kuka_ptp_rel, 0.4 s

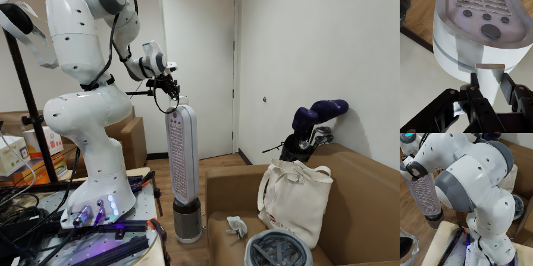R joints -40 -4 98 -129 -13 161 33, 347 552 421, 39 38 -84, -62 78 7, 33. Camera 118 -638 563, 29 91 -30, 95 -32 -4

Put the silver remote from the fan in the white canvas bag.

PTP_REL {A1 -1.01, A2 2.55, A3 -1.71, A4 3.68, A5 0.45, A6 -2.17, A7 -12.50}
GRIP(0.0)
